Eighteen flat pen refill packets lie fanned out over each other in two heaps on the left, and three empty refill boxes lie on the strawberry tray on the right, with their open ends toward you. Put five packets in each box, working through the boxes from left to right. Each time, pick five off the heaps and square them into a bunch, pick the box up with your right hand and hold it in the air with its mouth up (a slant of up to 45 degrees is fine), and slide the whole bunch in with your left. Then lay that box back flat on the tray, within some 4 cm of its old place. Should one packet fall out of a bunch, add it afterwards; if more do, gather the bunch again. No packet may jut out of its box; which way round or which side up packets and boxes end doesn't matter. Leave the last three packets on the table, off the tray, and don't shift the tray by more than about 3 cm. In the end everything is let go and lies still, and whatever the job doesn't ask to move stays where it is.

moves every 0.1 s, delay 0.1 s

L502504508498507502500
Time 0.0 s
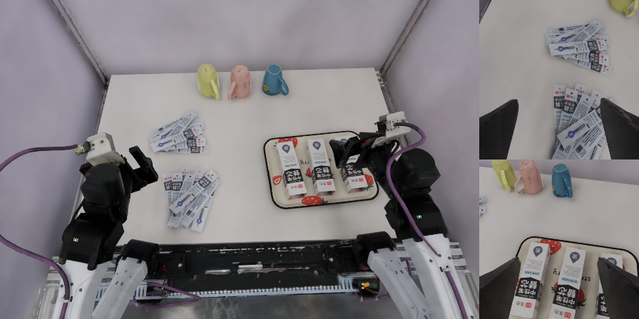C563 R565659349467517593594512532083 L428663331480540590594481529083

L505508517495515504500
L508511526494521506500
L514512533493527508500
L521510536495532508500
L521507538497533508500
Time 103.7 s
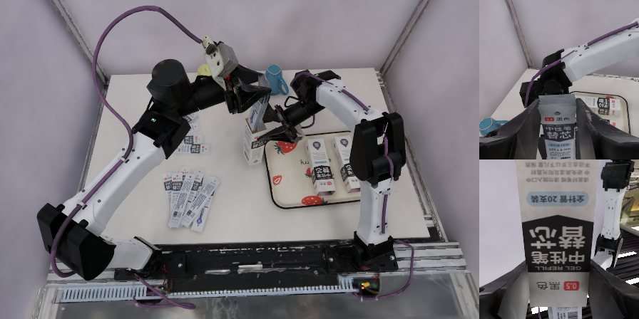C563 R508675363416542466536497407054 L510618360593489534535508407034

R497487500499500507490 L500579517481497518490
R497487500499500507490 L500580517481497518490
R497488500499500507490 L500580518481497518490
R498488500499500507490 L500581517481497518490
R498489500499500506490 L500500500500500500490
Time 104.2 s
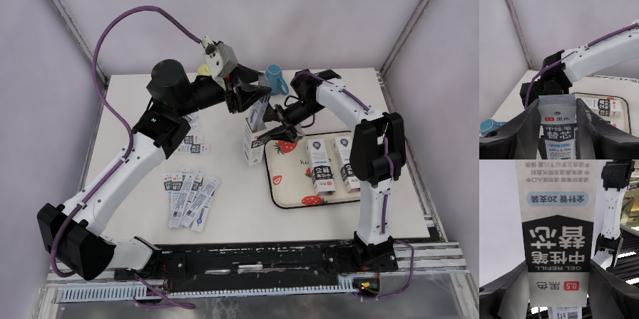C563 R508675363416542466536497407054 L510618360593488534536509407034

R498489500499500506490
R498490500499500506490 L500504501
L502516505496500504490
R500508500 L504523508493500506490
R501513501502500495490 L505524508493500506490
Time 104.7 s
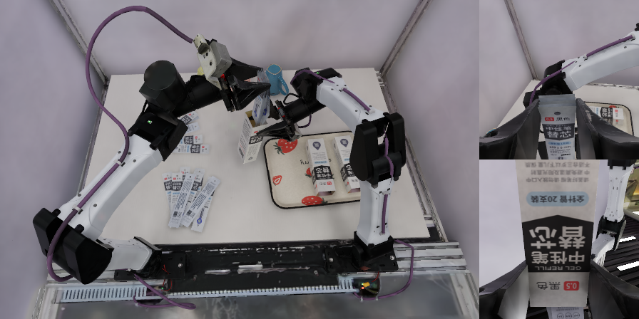C563 R507668363411530465536497407054 L510615359593484534536511407034

R501517501503500493490 L503517505495500504490
R502518502503500492490 L501504499
R502517501502500493490 L501503498
R502516501501500493490 L501502498
R502515500501500494490 L501499498
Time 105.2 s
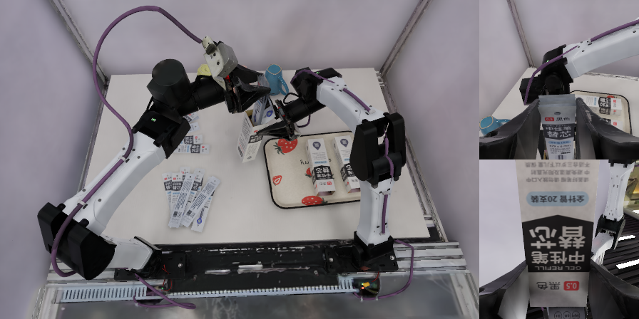C563 R507668363412531465536499407054 L510620361593490535536508407034

R501513500501500494490 L501497498
R501511500500500496490 L500496499
R501507500500500497490 L500494499
R501505500 L500492499503500498490
R500504500 L500492499503500498490
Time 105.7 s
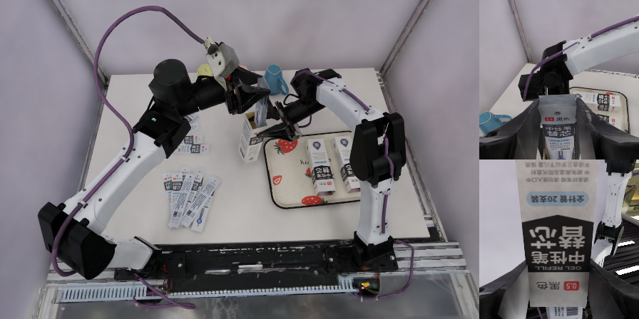C563 R507671363413535466536499407054 L510621361593492536536506407034

R500503500 L499492499503500498490
L499492499503500498490
L499492499503500498490
L500493499503500498490
L499494499
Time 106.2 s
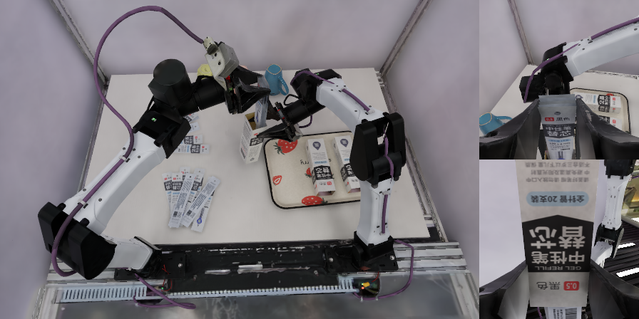C563 R507671363413536466536498407054 L510620361593490536536508407034

L499496499
L499498499
hold
hold
hold
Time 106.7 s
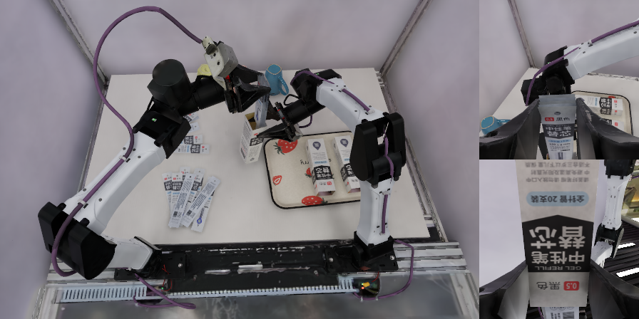C563 R507671363413536466536498407054 L510619361593489536537509407034

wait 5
L500502501498500501490
L501505503496500503490
L501509506493499504490
L502512508491499506490
L503514510490499507490
L504516512489499507490
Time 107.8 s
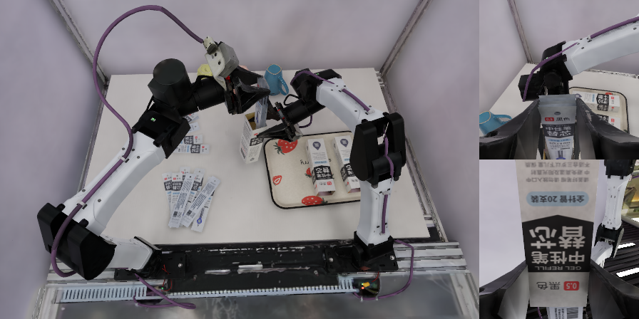C563 R507671363413536466536498407054 L510620361593493536536505407034

L503523512489499508490
L502529512489498508490
L500534510492498506490
L498537508494498504490
L497543506495499503490
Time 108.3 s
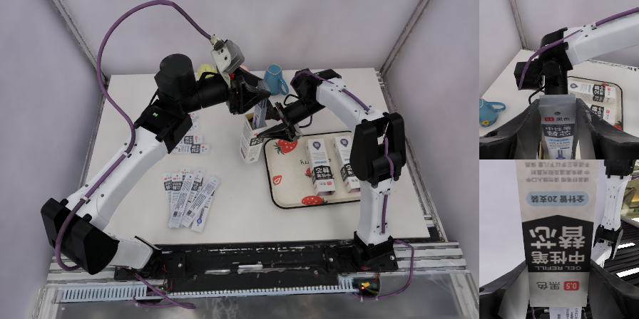C563 R507672363413536466536498407054 L511628363593501537537499407034

L496542504497499502490
L496533501
L496526499
L496521499
L497518499
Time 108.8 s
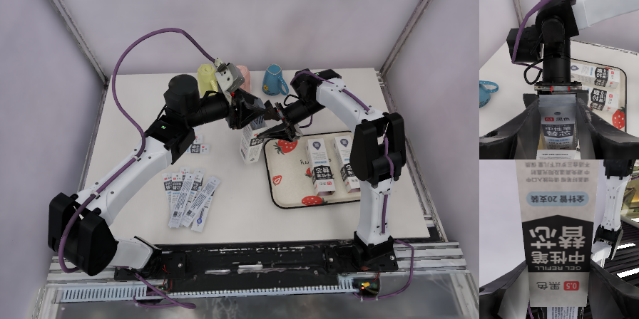C563 R507672363413536466536498407054 L509645364592506539539496408034

L498514499
L499507499
L499505499
L499504500
L498506500
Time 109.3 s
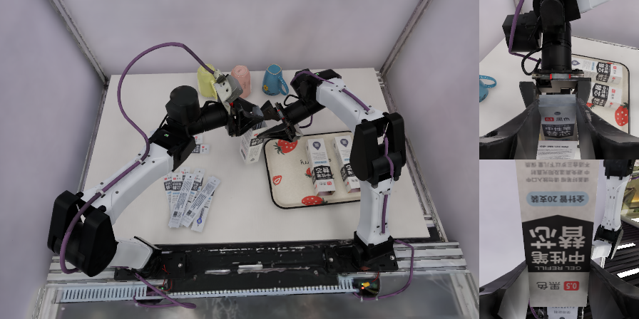C563 R507672363413536466536498407054 L508650363592505539539496408034

L498506500
L498507500
L499507500
L499505500
L499503500
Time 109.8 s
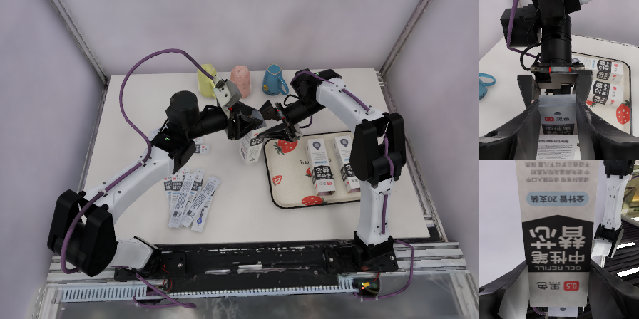C563 R507671363413536465536498407054 L508653363592504539539497408034

hold
hold
hold
hold
L500501501500501500517
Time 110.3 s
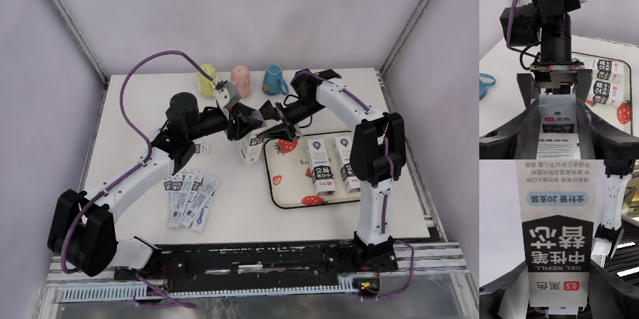C563 R507671363413536466536498407054 L508653363592504539539497408034

L500501501500501500517
L501501501500501500514
L501502501
L501502501
L501503502
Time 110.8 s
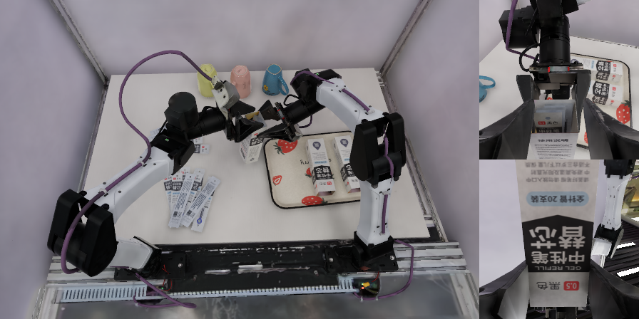C563 R507671363413536466536498407054 L508653363593503537537498407050

L501503502
L501503502
L500502501
hold
hold
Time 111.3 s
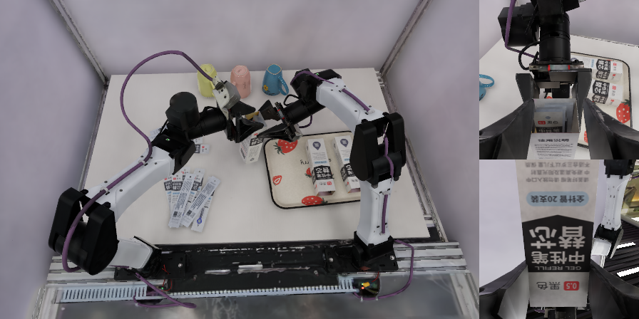C563 R507671363413536466536498407054 L508654363593504537537497407050

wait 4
R500498499505497496490 L500484500
R501497497511494493490 L500469500
R501496497512493492490 L500464500
R504499494516490488490 L491481495497496505500
R506503490518488485490 L482508488492494511500
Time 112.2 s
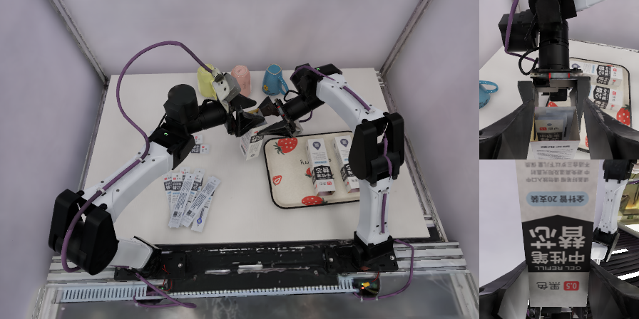C563 R507669364415541466539505408054 L508646364593502537537498407050

R509508487521486482490 L475530484487491516500
R512511484522485481504 L472541485487489519500
R517515482522484481500 L471551486485488521500
R521517482523483481490 L471559486484488522500
R526517481525483481490 L471560486484488522500
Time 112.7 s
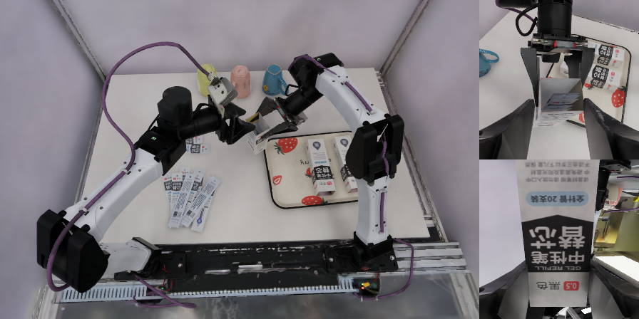C563 R511672361428560466553517417054 L500654359586523545548492413050

R529515479527483481490 L471558485485488522500
R532512476528482481490 L470555484486488522500
R533511476529482481490 L471552483487489522500
R532512479530482482490 L472552481487490522500
R531516482530482482490 L472552481487490522500
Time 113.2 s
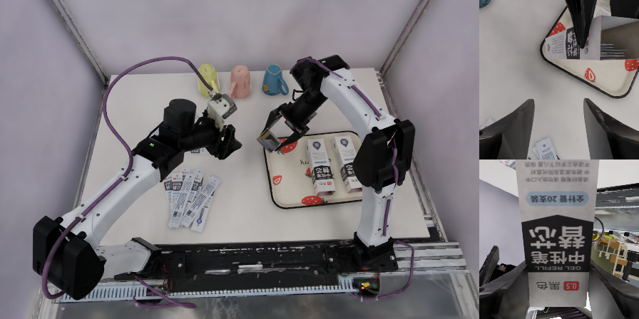C563 R520677354445579472570526434054 L491672355571548550562489423050

R529517484530482482490 L472552481487490522500
R526517488530482482490 L472551481487490522500
R523516491531483482490 L472551481487490522500
R521515494531483482490 L472552481486490522500
R519516497531484481490 L472555481485489522500
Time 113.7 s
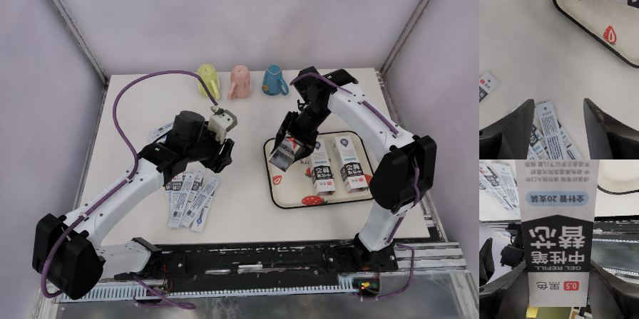C563 R528683345463592486585528456054 L484687350553569550573493432050

R518517501531484481490 L471555481484489522500
R518520505531485481504 L472553481484489522500
R518522508531485482500 L472551481485489522500
R520525512532485482490 L473550481485489522500
R521527515533485483490 L473549480485489522500
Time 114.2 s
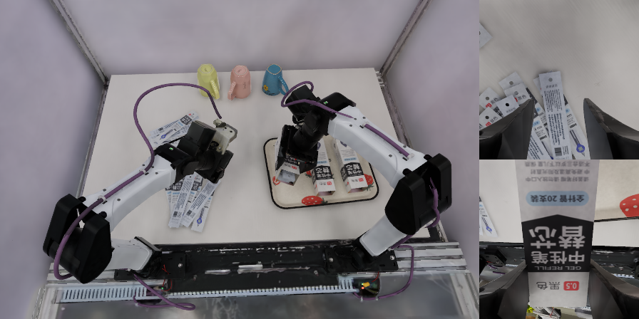C563 R532692340479598505596522480054 L476704347531586541582498442050

R524530518534485483490 L475548482488490519500
R525531521534486483490 L477547483490492516500
R526531524534486484490 L482533486494495511500
R526530526535486484490 L490518492497498507500
R520519527530490488490 L496505497500499503500
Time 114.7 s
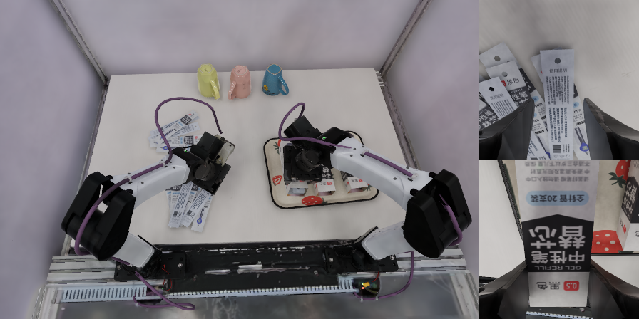C563 R541709337491596526600509503054 L470718342514594530586503449050

R512515527525494492490 L498502498
R504511529520497496490 L497502497
R501514525517499497490 L497502496
R503516519513500496490 L497502496
R503514517511500496490 L497503496
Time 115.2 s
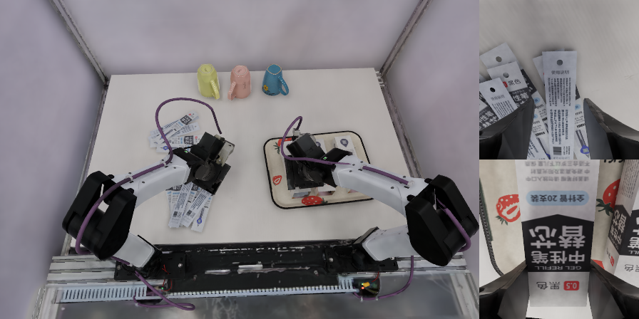C563 R543718340491592538599505510054 L471718342514594532586504450050

R503512516510500496490 L497502496
R503508515510500496490 L498502497
R505508512509500496490 L499501498
R503506507508500495490 L499500498
R502504504507499495490 L499500498
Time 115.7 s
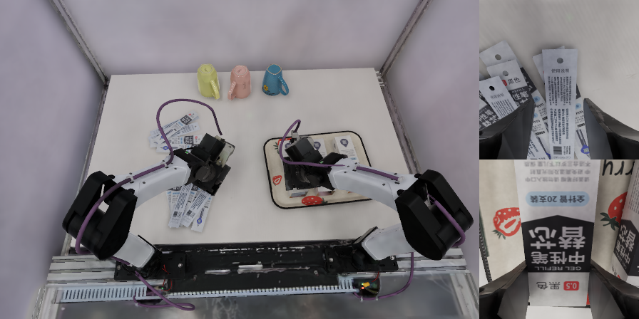C563 R542721342490591541599506510054 L470719342513594532586505450050

R500502501506498495490 L499500498
R499502500505499496490 L499500498
R498502499505499496490
R499502499505499496490
R501502501505500496490
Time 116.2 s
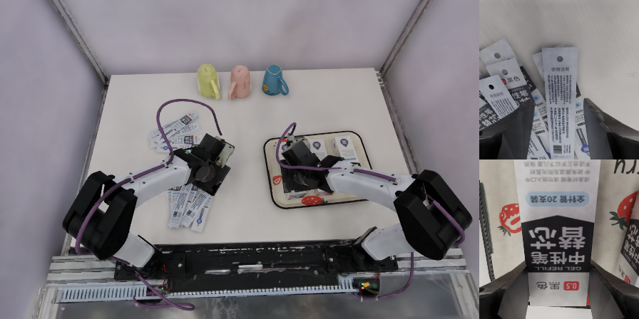C563 R540722340489590541599505515054 L470719341512594531586505450050

R504502502505501496490
R505502503505502496519
R505502504505502497519
R505502504505502497517
R506502505505503497500
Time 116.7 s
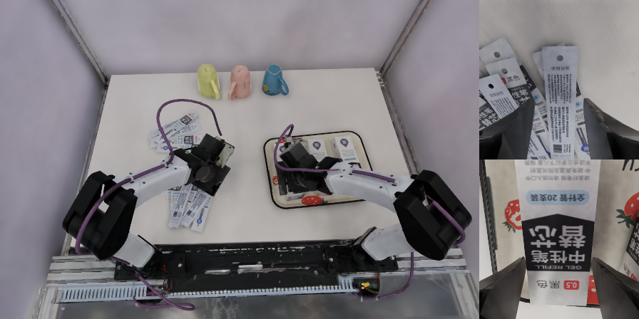C563 R540722339489590541599505516072 L470719341512594531586505450050

R505500506505502497500
R504498507505502497500
R503498506504502498500
R502498504503501499500
R501499502
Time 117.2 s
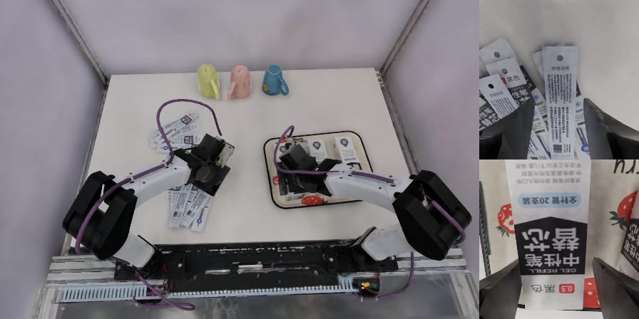C563 R541722341493589545599501514072 L470719341512594531586505450050

hold
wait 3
R500484499 L495492510500502500500
R500469499 L489483519500503499500
R499457499 L482480531500504499500
R497448503 L479479541500505498500
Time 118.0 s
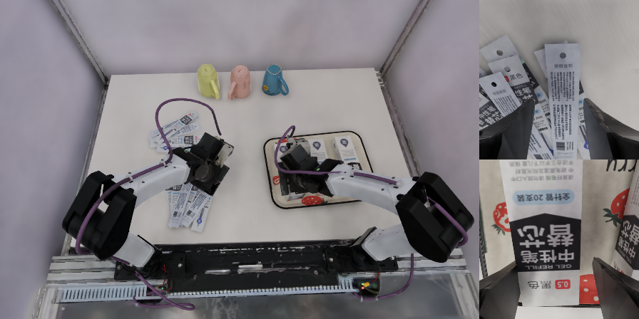C563 R542718340493589546599500514072 L467717344512595530586505449050

R508454503500501501500 L478484543499507498500
R522465499498502499500 L478492540497509498500
R538478498496504498500 L478496538497510498500
R545483500497504498500 L478496539497510498500
R546490502497502500500 L479496541498511497500
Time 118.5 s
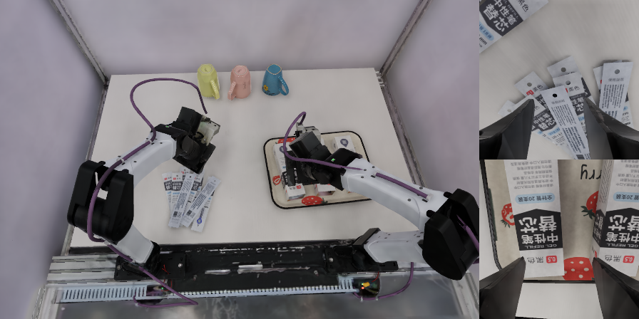C563 R549706343496588548600501507072 L457712359515595529585503447050

R545496501497500500500 L479496543499511497500
R540511497496499500500 L478498542499510497500
R533522495496498500500 L477499540498510497500
R517519495497496501500 L477500540498510497500
R505508500499495502500 L477502540498510497500
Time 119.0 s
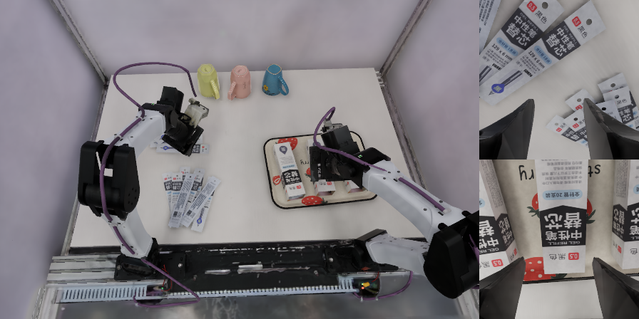C563 R565710343500589545600499501072 L447712375518595527581501441050

R497497505502495503500 L477504539498509497500
R496495506502496503500 L478505537497509496500
R497496505501497503500 L485503525498508496500
R497496504501498502500 L486504522498507496500
R498496503 L488504517497507497500
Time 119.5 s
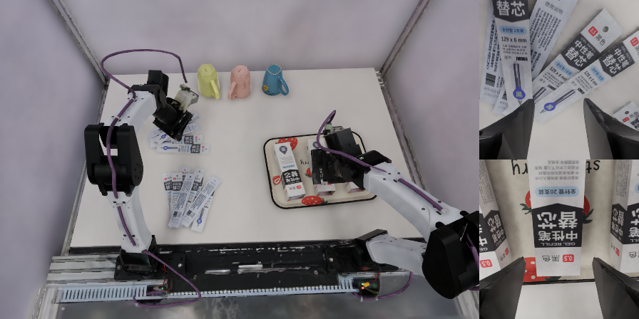C563 R565710343498589545600500504072 L439713388521595524577499437050

R498496503 L488504522498506497500
R498496503 L489505517498505497500
R499496503 L490508511498504497500
R499497503 L492507508498504497500
R499497503 L493507511499503497500
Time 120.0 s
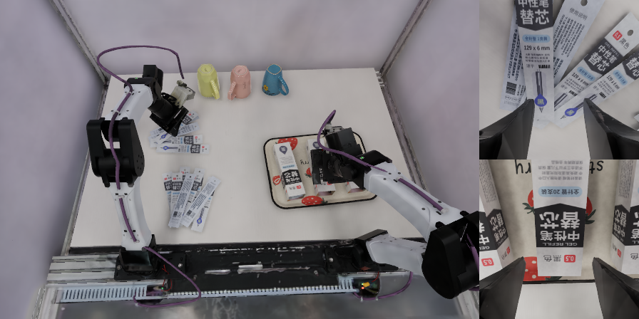C563 R564710343497589545600501505072 L435715394522595522575498434050

R500497503 L493507511500503497500
R500497503 L493507510500502497500
R500497502 L494506509500502497500
L494505511500502497500
L494505511500502497500
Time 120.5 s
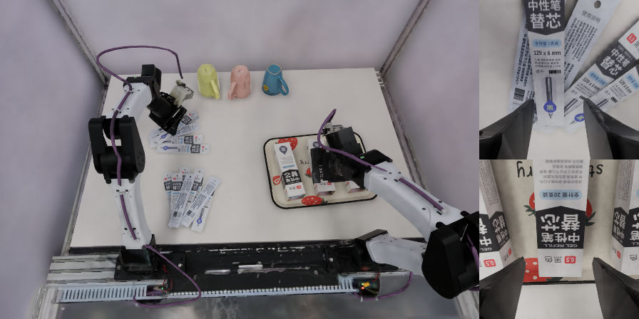C563 R564709344496589546600502505072 L433717397523595521574497433050

L495504508500502497500
L496503504499502497500
L497502502499502497500
L498501503500502497500
L498502503500501497500
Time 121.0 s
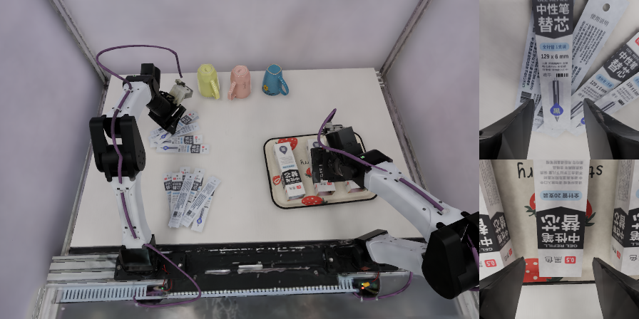C563 R564709344496589546600502505072 L433718398523595521573497432050

L498502503500501497500
L498502503
L498501502
hold
hold
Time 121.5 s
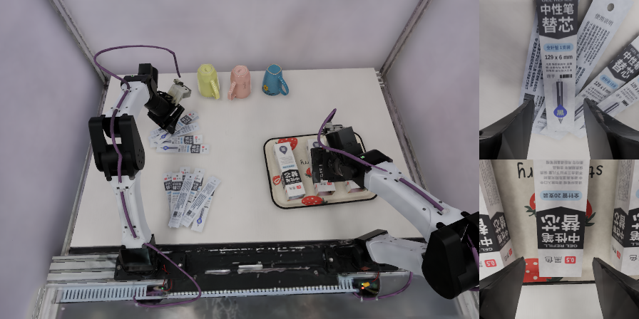C563 R564709344496589546600502505072 L432719399526594521573495432050

hold
hold
hold
L506501505
L510501509
L513503512
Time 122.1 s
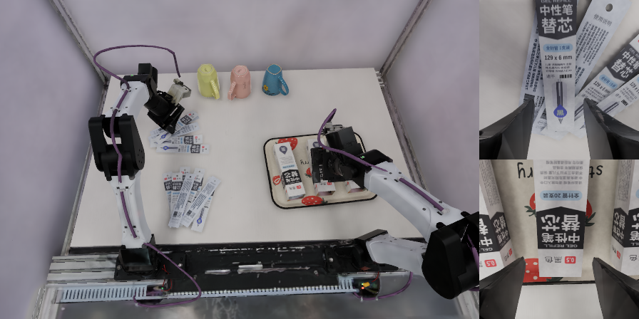C563 R564709344496589546600502505072 L432718400526594522573496431050

L512504508
L511505502
L508504498
L505503498
L504504499
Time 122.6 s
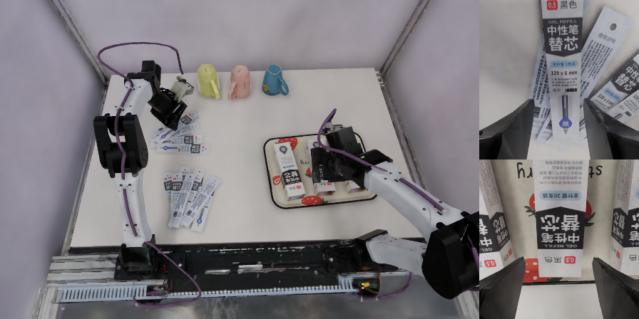C563 R564709344496589546600501505072 L434719403526594522572496431050

L504505499
L504507499
L504510499
L504512499
L504513499
L504514499
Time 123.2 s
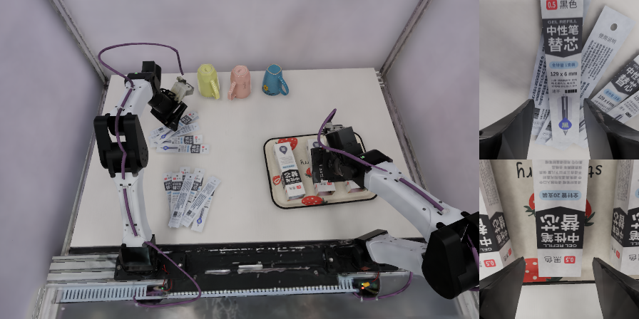C563 R564709344496589546600501505072 L434720403526594522572496431050

L503513498
L504512498
L503510498
L504509498
L503509498
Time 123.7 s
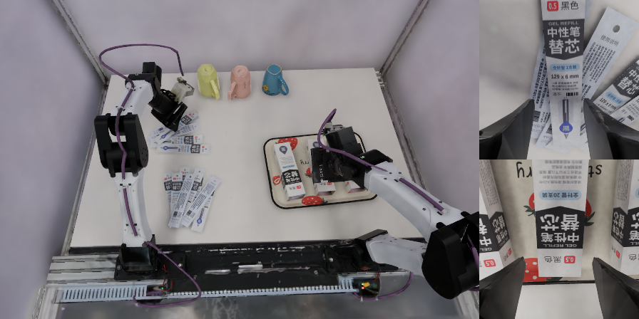C563 R564709344496589546600501505072 L434721403526594522572496431050

L503509498
L503508498
L503505499
L501502500
hold
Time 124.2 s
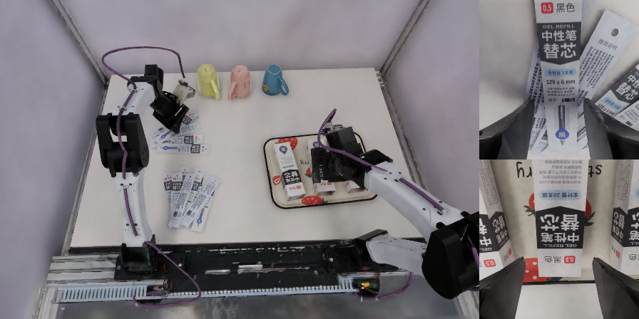C563 R564709344496589546600501505072 L435723402527594521573495432050

L498500501
L498500500
L498500500
hold
hold
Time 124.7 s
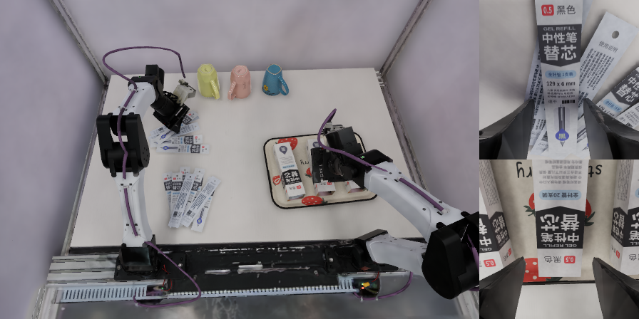C563 R564709344496589546600501505072 L435723402526594521573495432050

L499500500500500500479
L499500500500500500479
L499500500500500500485
L499499500500500500495
L499500500500500500495
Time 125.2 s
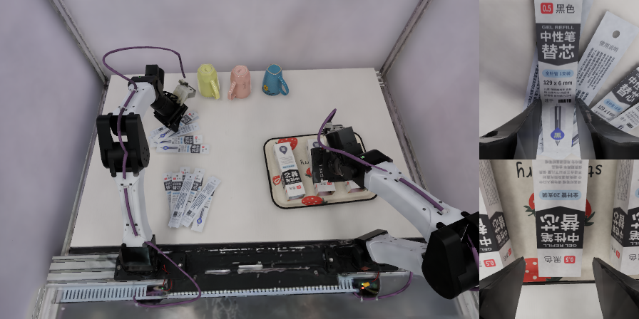C563 R564709344496589546600501505072 L435723402526594521573496432034

L499500500500500500495
L500500500500500500505
hold
L499500500
L500500500
L500481499
L500462500
L507457489500498500500
L515458480501496500500
L523470464500495500500
L529472460501494501500
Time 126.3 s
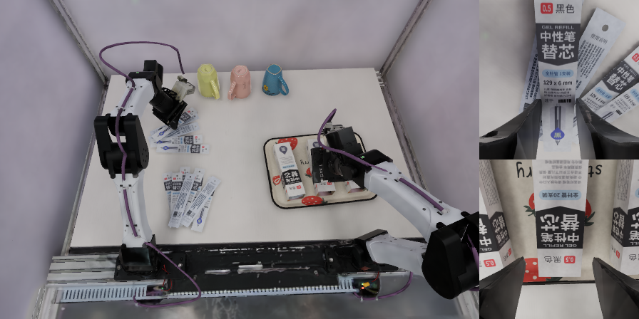C563 R564709344496589546600501505072 L437718397525595518575493434034

L532472466505493500500
L530474473507492500500
L528478475508491500500
L528481475508491500500
L528483473507491500500
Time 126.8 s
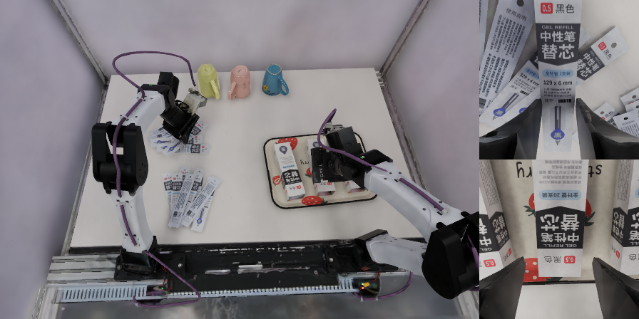C563 R564709344496589546600501505072 L449714381522596518579494439034

L529483473507491500500
L529483474508490500500
L529485473508490499500
L529486472507489499500
L529487472507489499500
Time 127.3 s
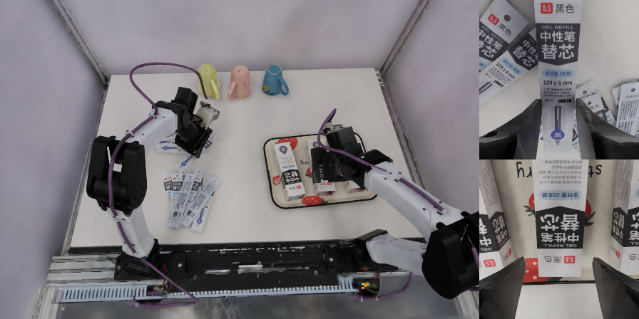C563 R564709344496589546600501505072 L460713367519596521583496444034

L529488473507489499500
L529490472506489499500
L528491471506489499500
L528493472506489498500
L528494471506489498500
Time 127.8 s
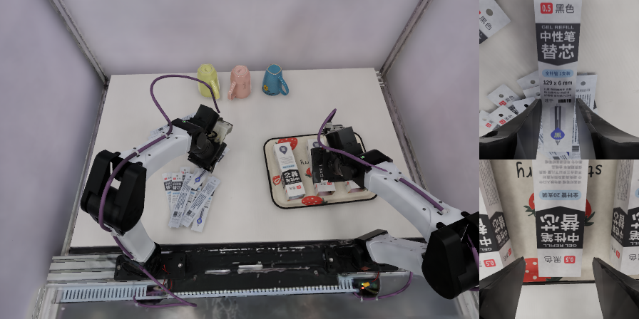C563 R564709344496589546600501505072 L472714353515596523587498451034

L528495472506488498500
L528496472506488498500
L526498474506488498500
L518497483506490498500
L515499489506490498500
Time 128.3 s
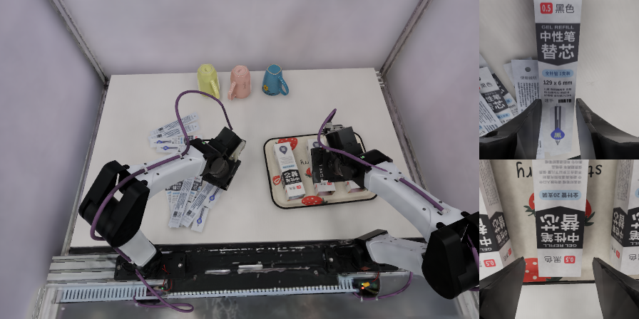C563 R564709344496589546600501505072 L482716339512596525590500457034

L513501494506491498500
L513503494506492498500
L512503494505494498500
L508505499504495498500
L506506503504496498500
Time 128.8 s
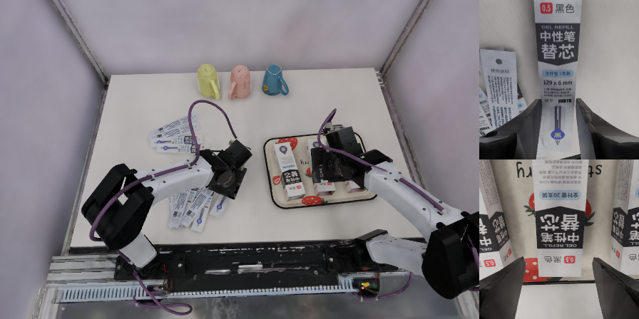C563 R564709344496589546600501505072 L486718335511596528593500463034

L504507505504497498500
L504509504503498499500
L504508504503498499500
L505508505503499499500
L504506505503499500500
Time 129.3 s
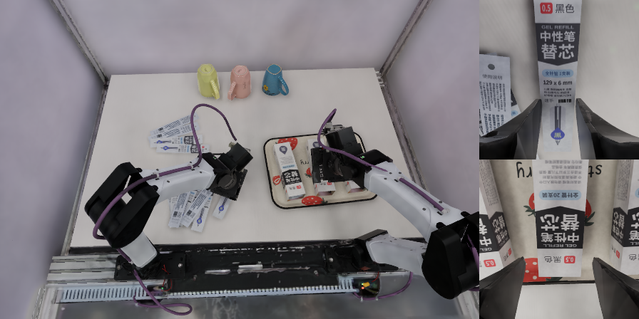C563 R564709344496589546600501505072 L486722335511595528594500465034

L504504504503499500500
L503501504503499500500
L503499503503499499500
L503498503503500499500
L502498503503500499500
